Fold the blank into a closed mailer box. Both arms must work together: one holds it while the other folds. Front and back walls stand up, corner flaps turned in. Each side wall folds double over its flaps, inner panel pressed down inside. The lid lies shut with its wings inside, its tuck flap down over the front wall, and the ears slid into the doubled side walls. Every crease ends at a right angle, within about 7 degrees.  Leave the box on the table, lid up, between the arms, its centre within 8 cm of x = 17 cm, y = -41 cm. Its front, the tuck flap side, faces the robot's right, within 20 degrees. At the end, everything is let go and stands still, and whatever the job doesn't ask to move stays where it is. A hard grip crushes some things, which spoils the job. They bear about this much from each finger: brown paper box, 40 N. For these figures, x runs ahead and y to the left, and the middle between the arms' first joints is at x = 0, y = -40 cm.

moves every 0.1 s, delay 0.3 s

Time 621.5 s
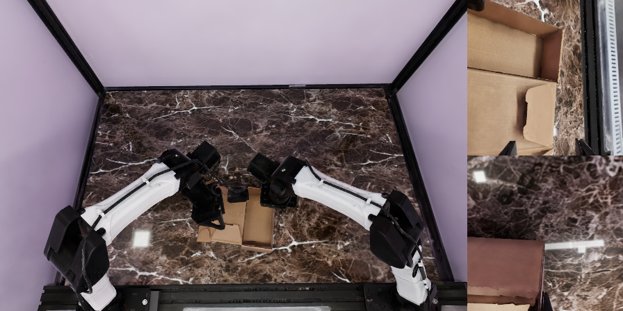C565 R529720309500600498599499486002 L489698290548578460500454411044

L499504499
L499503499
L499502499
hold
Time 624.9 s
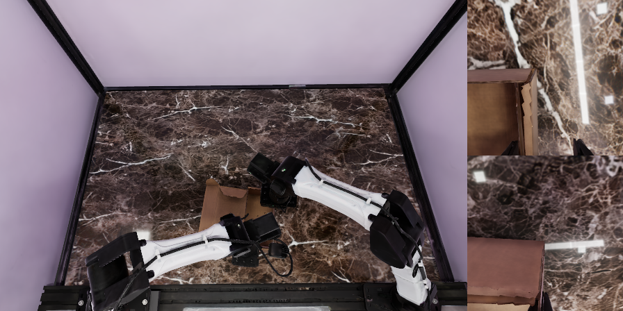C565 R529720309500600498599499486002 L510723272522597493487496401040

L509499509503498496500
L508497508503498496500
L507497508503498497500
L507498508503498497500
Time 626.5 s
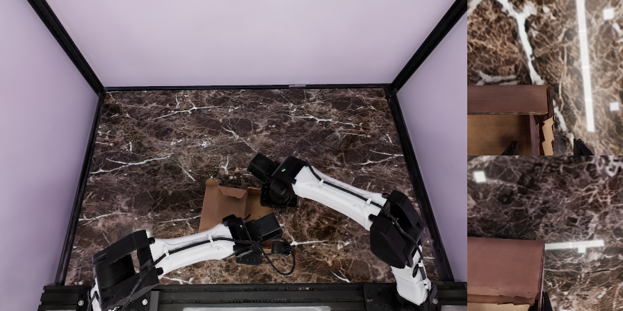C565 R529720309500600498599499486002 L513726274525597496489499401034

hold
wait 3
L500499500500500500484
L500499500500500500484
L500499499500500500491
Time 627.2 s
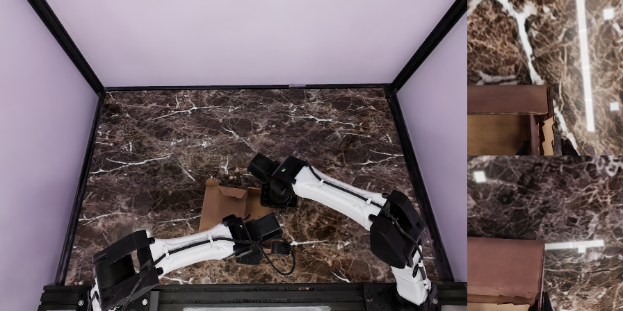C565 R529720309500600498599499486002 L513726274525597496489499401022

hold
hold
hold
hold
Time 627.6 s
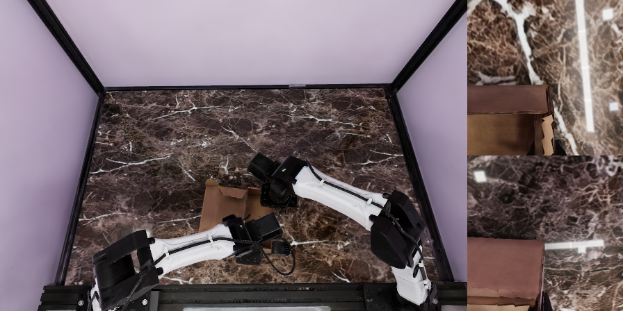C565 R529719309500600498599500486002 L513726274525597496489499401007

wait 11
L500500501500500500526
L500500501500500500526
L500499500500500500519
hold
hold
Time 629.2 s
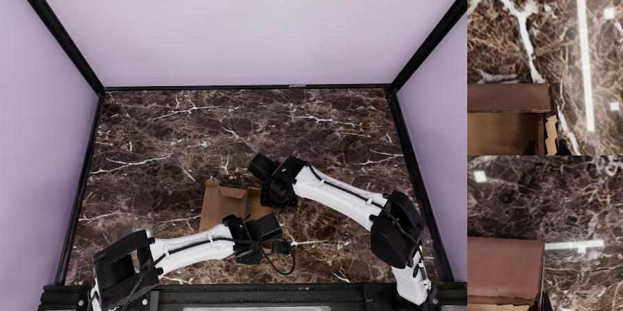C565 R529719309500600498599499486002 L512726274524597497490500401032

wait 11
L501488499
L501477499501501499500
L501470500
L503464501502500498500
L502465501
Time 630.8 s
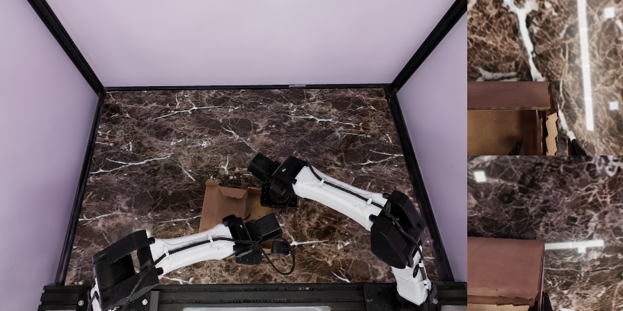C565 R529719309500600498599499486002 L512725274523597496490499401032

L500469500
L498480499501500501473
L498488498501500501473
L498494498501500501483
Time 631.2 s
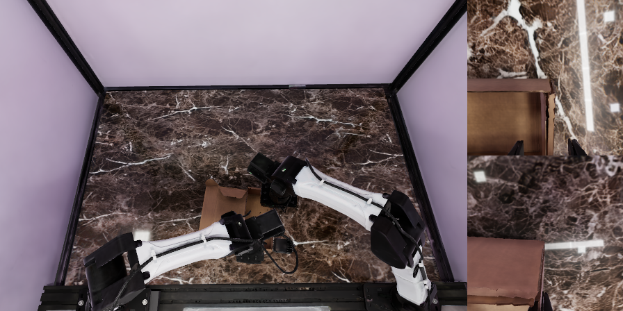C565 R529719309500600498599499486002 L513715275526596498490500401032

L499496499
L500496499
L501496500
L502495500
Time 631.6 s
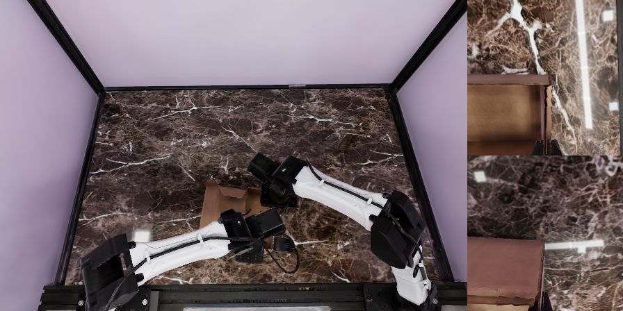C565 R529719309500600498599499486002 L512713274525597497490500401002

L502495500
L502501500
L501508501
L500512501
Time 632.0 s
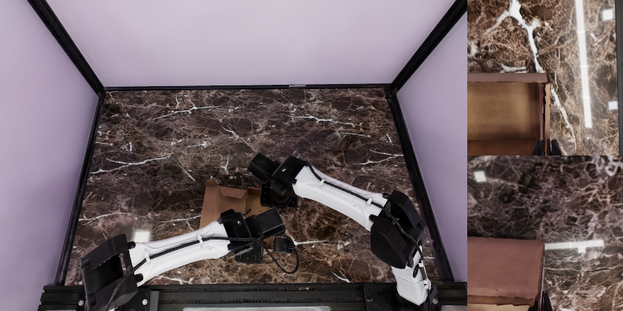C565 R529719309500600498599499486002 L512712274525597497489500401002

L500514502
L500516501
L498518500
L497518500
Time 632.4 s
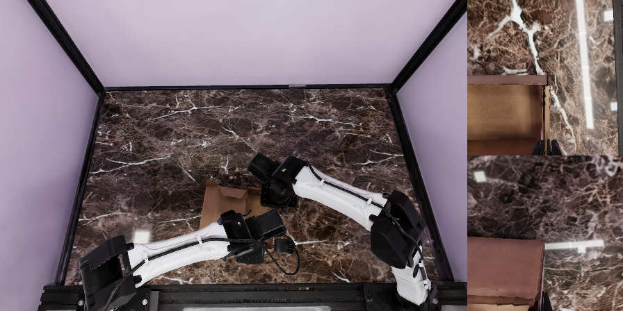C565 R529719309500600498599499486002 L513712274526596498489501401002

L496517500
L497516500
L497516499
L496516499
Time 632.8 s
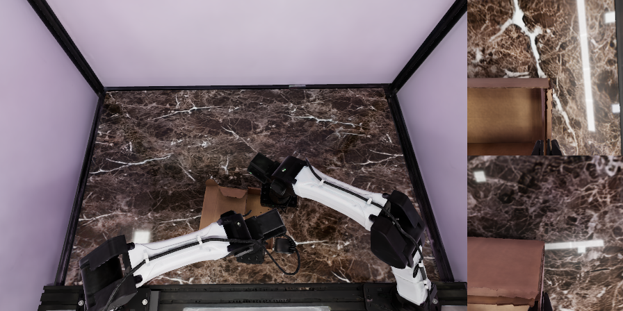C565 R529719309500600498599499486002 L513712275527596499489502401002

L496516499
L496514499
L498511500
L500508501
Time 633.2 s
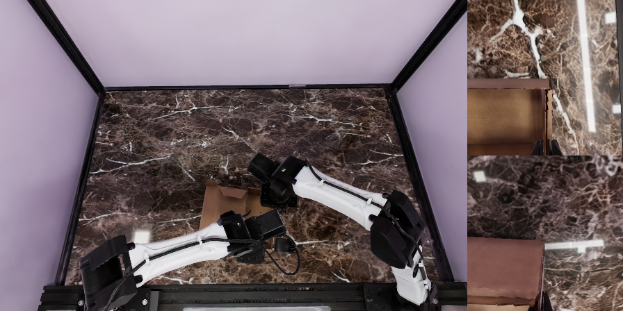C565 R529720309500600498599499486002 L513714274527596499489502401002

L500507500
L499506500
L498505500
L498504499
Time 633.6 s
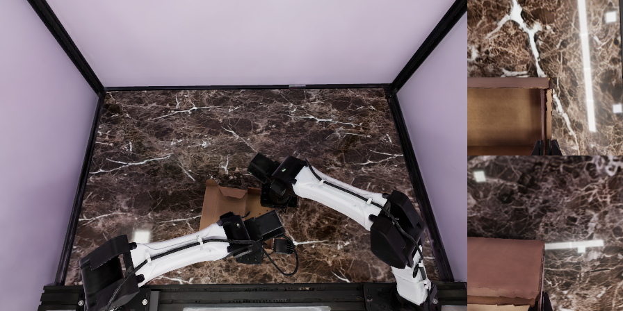C565 R529720309500600498599499486002 L513715275527596499489502401002

L498504499
L498503499
L498503499
L498503500
L498503499
L498503499
L498503499
L498503499
L498502499
L498502499
L498502499
L498502499
L497492500500500499500
L496482500501501497500
L489475502501501494540
L483468503501501491540
L478461504501501488530
L484447508503501482500
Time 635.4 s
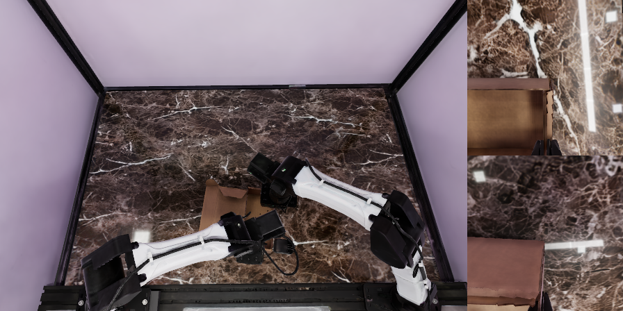C565 R529720309501600498599499486002 L513715274526596499489502401015

L484444516497502480500
L479449520491502480500
L473457523484502482500
L465464520481504484500
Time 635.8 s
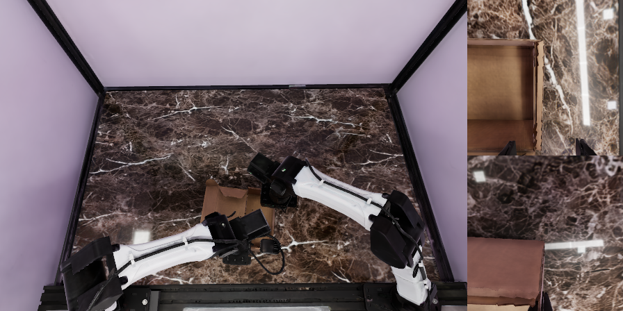C565 R529720309501600498599499486002 L502712274528596497492499400044

L473472513476504487500
L484476509472504488500
L494481510469503489500
L500485513468502490500
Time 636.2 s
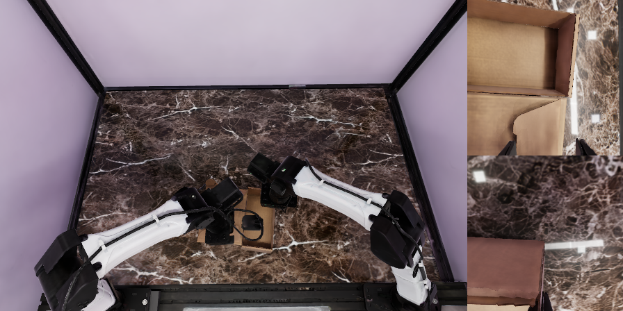C565 R529720309501600498599499486002 L491707285537591483499482402044

L501482505477502490500
L501476498487503490500
L504470493495504490500
L507468495499504489500
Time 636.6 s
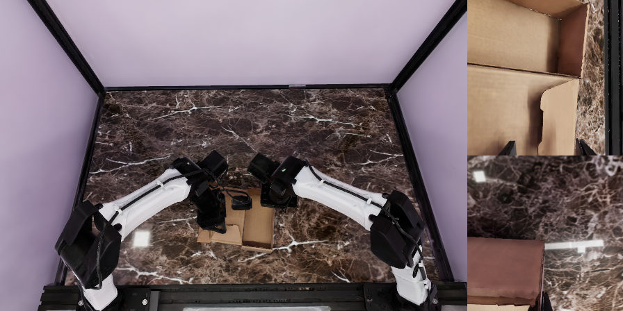C565 R529720309501600498599499486002 L488711291540581457502453412044

L508470499501503490500
L509472500502502490500
L508475501503502491500
L505480501503501493500
